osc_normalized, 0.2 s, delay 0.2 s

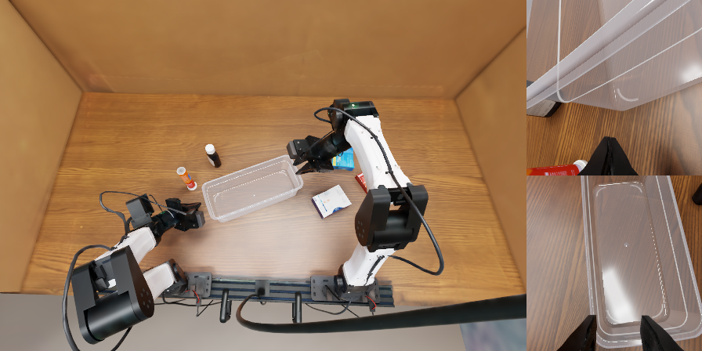R 318 -103 199, -15 63 -76, 96 29 5, 29. L 243 217 61, 62 -57 -54, -73 -18 -66, 0. Camera -8 -21 874, 41 3 -91, 3 -100 -2

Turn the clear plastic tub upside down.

[0.036, -0.084, -0.146, 0.071, 0.055, -0.041, 0.33, 0.000, 0.000, 0.000, -0.002, -0.001, -0.006, 1.00]
